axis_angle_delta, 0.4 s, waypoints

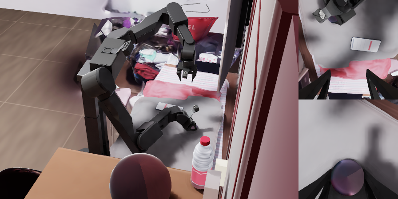R 553 90 31, 53 36 -77, 56 -83 0, 54. L 488 189 278, 0 0 -100, -100 0 0, 61. Base. Camera 668 -1576 1478, -17 78 -61, 98 22 0

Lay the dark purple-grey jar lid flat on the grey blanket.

right position: -0.2 0.3 -0.1; rotation: 0.02 0.24 0.97 0.5; gripper: 8.0
left position: -0.1 -0.1 0.0; rotation: -0.91 0.41 0.07 0.4; gripper: 6.2
base: 0.0 0.0 0.0
